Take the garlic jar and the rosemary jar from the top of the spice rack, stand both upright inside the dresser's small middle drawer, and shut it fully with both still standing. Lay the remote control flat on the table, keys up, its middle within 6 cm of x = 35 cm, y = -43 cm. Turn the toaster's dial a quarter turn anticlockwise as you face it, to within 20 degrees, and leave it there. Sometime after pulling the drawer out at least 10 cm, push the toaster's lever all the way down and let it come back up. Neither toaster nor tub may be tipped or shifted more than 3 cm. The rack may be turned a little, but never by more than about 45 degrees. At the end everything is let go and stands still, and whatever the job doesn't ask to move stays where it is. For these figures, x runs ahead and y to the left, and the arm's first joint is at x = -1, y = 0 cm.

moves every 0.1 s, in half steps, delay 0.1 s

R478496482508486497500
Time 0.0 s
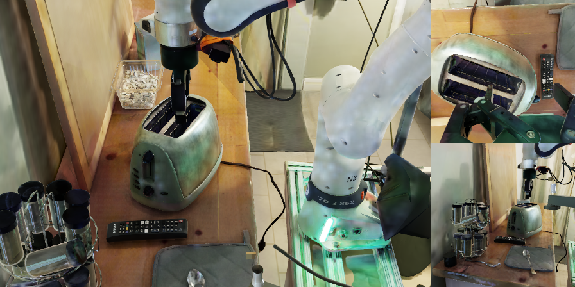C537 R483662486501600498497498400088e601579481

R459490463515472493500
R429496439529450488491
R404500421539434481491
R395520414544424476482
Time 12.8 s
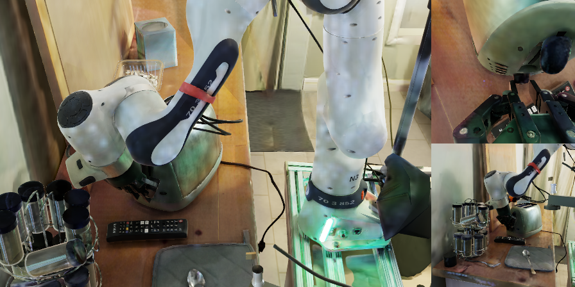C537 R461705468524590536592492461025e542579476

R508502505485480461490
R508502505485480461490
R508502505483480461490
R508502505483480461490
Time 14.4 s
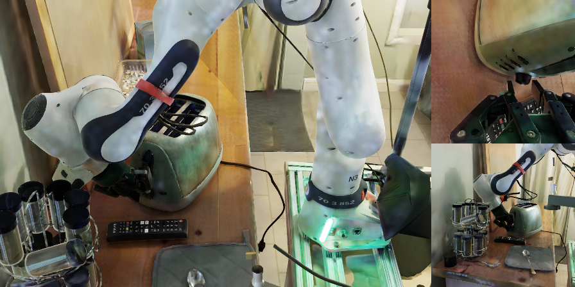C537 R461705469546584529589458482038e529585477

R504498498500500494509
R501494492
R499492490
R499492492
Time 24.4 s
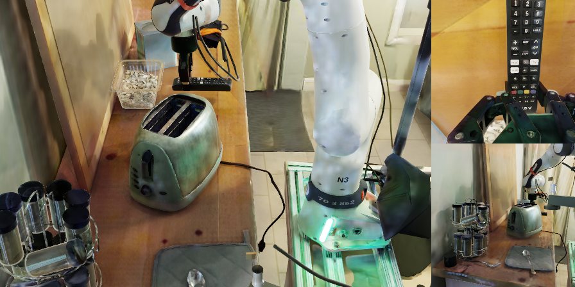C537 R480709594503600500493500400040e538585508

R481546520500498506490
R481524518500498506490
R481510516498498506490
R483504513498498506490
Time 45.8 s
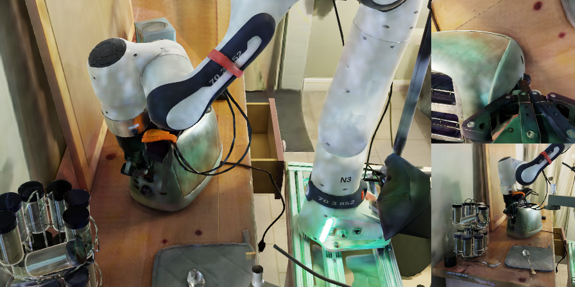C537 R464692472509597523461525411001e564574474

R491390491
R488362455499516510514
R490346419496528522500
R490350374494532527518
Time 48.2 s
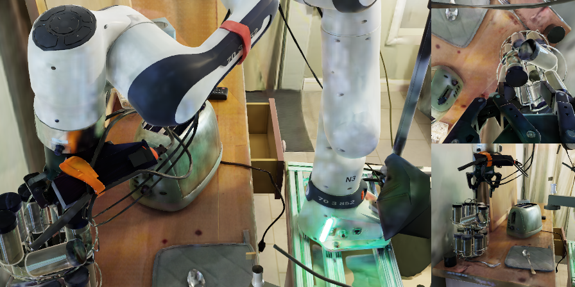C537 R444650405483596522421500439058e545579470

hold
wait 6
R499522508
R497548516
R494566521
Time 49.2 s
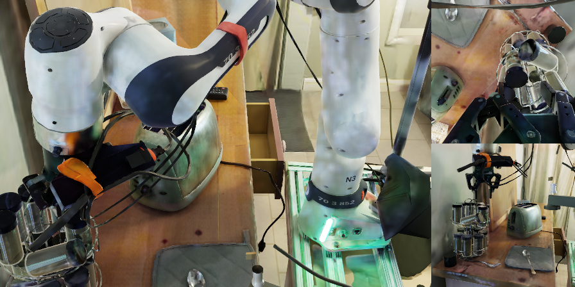C537 R444651405484596522421501439058e544579470

R491576519
R489574515
R489568513
R491548507
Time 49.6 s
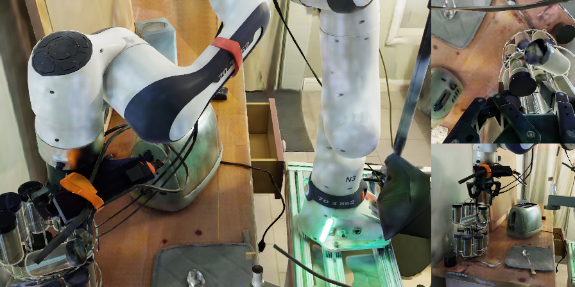C537 R443660408485596523421502439058e543579470

R494532502
R494518498
R496512496
R496512496
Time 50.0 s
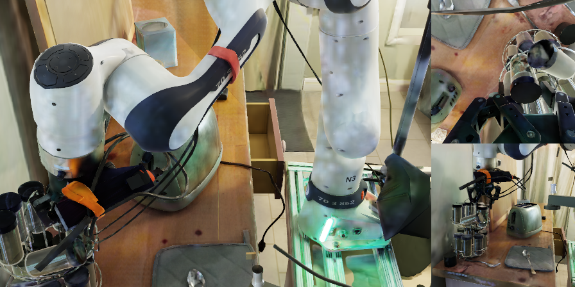C537 R443663409485596523421502439058e543579470

R496512498
R496510500
R498508502
R498502504
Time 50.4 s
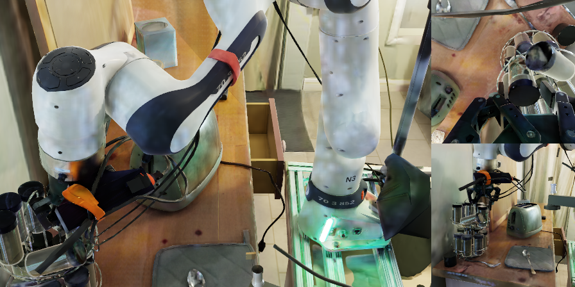C537 R442665408483596522421500439058e543579470

hold
hold
R502496500
R504496500
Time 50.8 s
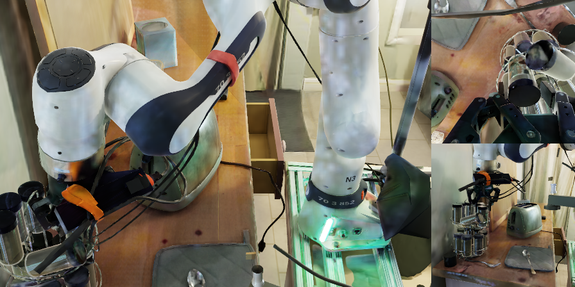C537 R442665409483596522421500439058e543579471

R504496500
R502496500
R502498502
hold
hold
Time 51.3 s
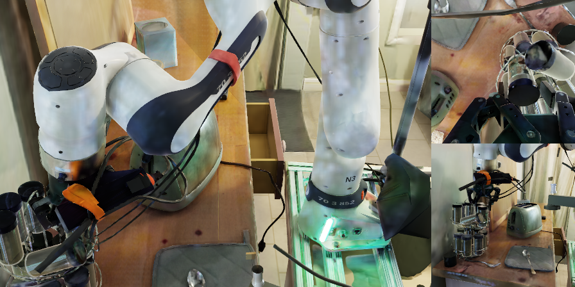C537 R442665408483596522421500439058e543579471

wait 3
R502500500500500500460
R502500500500500500460
R502500500500500500460
R500500500500500500460
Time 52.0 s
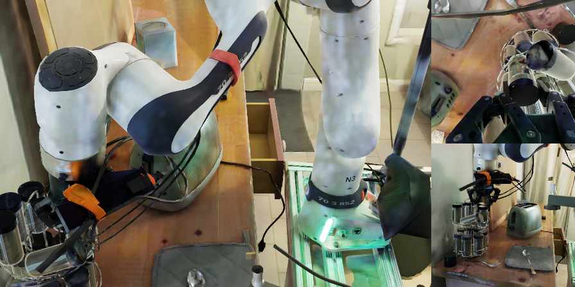C537 R442665409483596522421500439045e543579471

R500478500500500500460
R500454500500500500460
R500420498
R502390498
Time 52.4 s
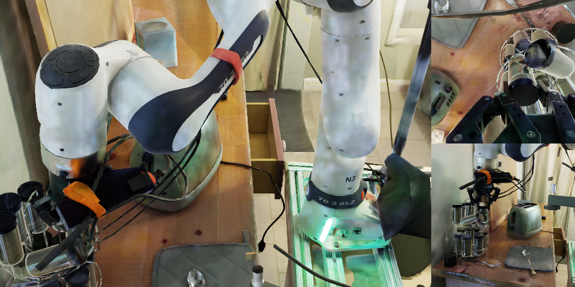C537 R442661409481596523421499439045e545579470

R504370498
R506360496498498494490
R506358498497496492490
R504358500497494490490
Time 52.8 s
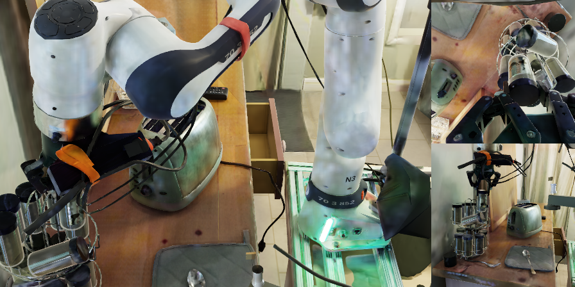C537 R442645410479595524420498440045e548578470

R499382544497486488490
R493404585495476484490
R487442637495468484490
R487466672497462484490
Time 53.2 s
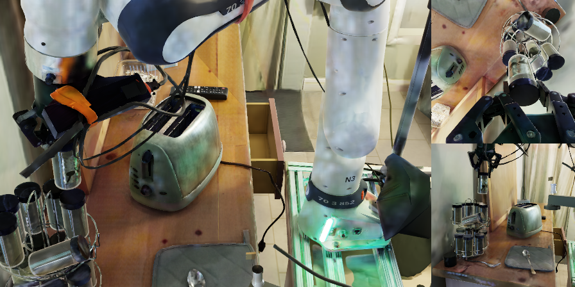C537 R440626419481596521425500434044e552577471

R497488689497460486490
R505502690497458490490
R517512687495460492490
R527518684496460494490
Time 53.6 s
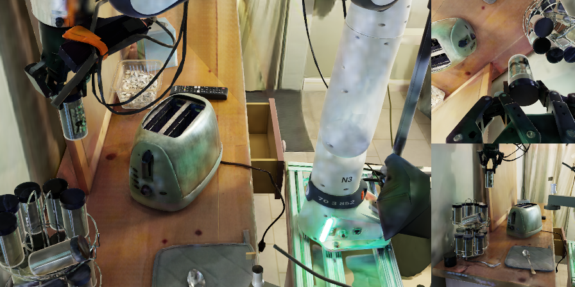C537 R438624449484597517439504421044e561575473

R538526680496462494490
R544532675496462496490
R551540668494464498490
R557546664494466498490
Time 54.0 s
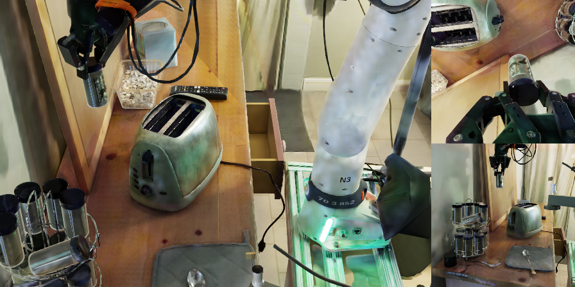C537 R443628478485598513453505412044e572574474

R567552659494468498490
R572558653494470500490
R578564644494472502490
R583568640492474503490
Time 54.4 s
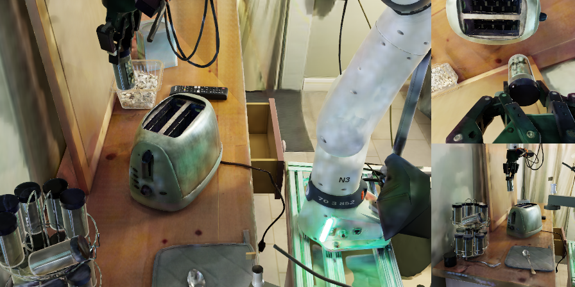C537 R454636505486598510464504407044e581575475

R589572633492478503490
R592574627492480505490
R598578621492482507490
R601580616494484506490
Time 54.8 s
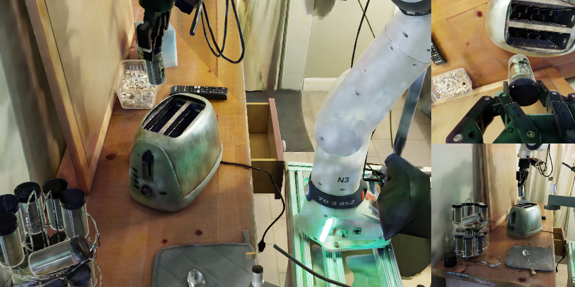C537 R467646525486599506470502405044e587576475

R605584610494486506490
R607586608496488506490
R611588608498488506490
R613588607498490506490
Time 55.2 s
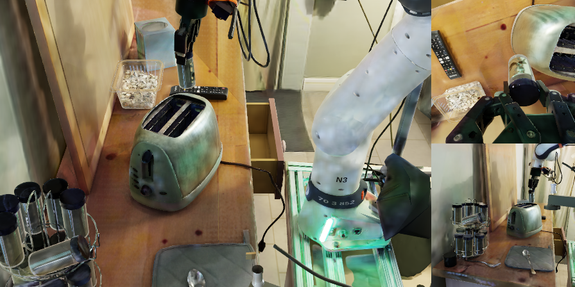C537 R484659543483599502473497404044e593577475

R613590607498490506490
R613590607500490506490
R611592610500490506490
R609594614500490504490
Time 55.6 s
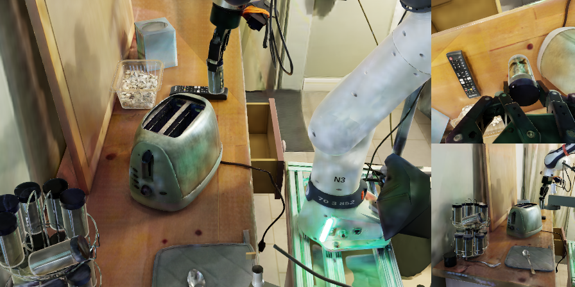C537 R505675561479598500476494403044e596578477

R608598618500490502490
R606602626502490500490
R607608630502490500490
R605612632502490500490
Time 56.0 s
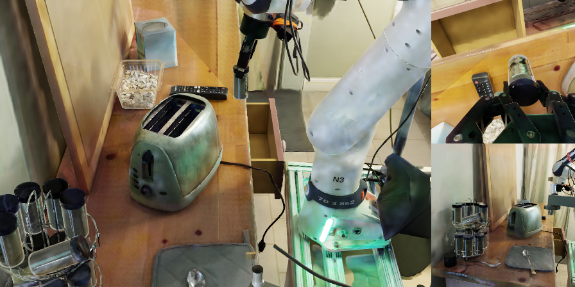C537 R522689576475597498478493403044e592577483

R597616639504488500490
R590618647506486498490
R549626639513480493490
R525598612517480487490
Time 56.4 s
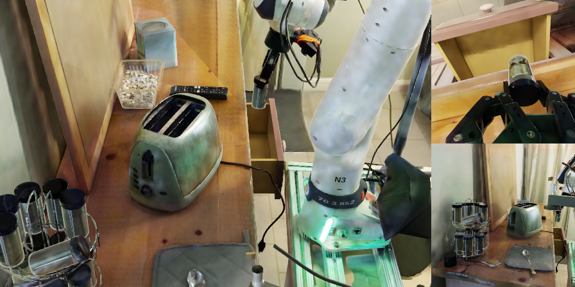C537 R535704588468595497481490402044e581576495

R496614603523474484490
R476626582521474486490
R469642571519476488490
R480654554513482487490
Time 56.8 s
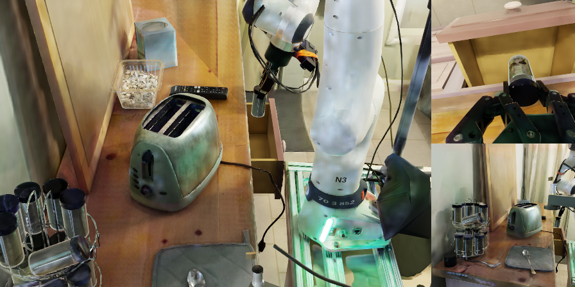C537 R534719598468595502489499401044e557579508

R486654545509488489490
R487650541507490491490
R487646541506492494490
R485628539506492496490
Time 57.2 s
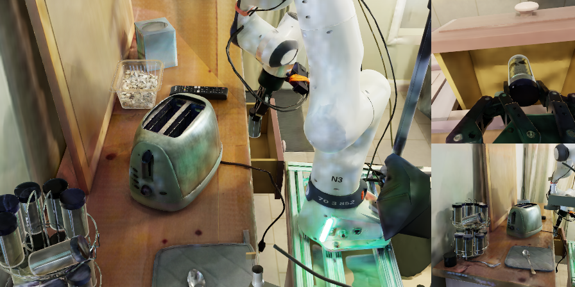C537 R532743599471596504492501400044e540591523

R485614537506492496490
R487578537506492496490
R487548535506494498490
R489522533508494497490
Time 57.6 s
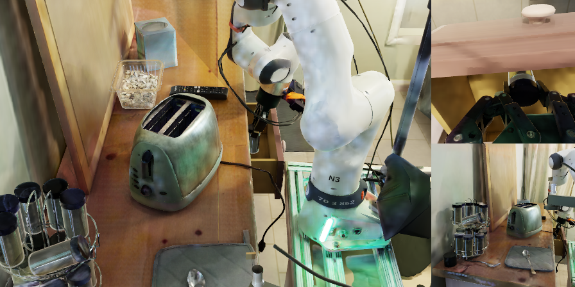C537 R532756600472596503493501400044e534600530

R488510531508494499490
R488506527508494499490
R488506525506494500490
R491508519504496500490
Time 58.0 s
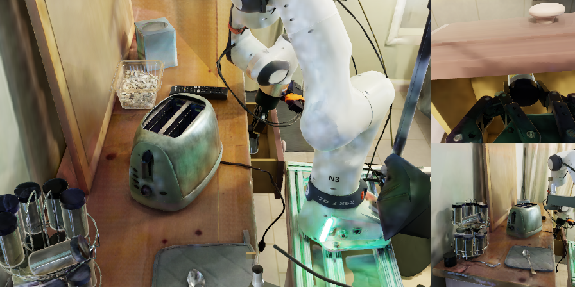C537 R531757602472596504494502400044e533602532

R495510512
R500508506
R502506502
hold
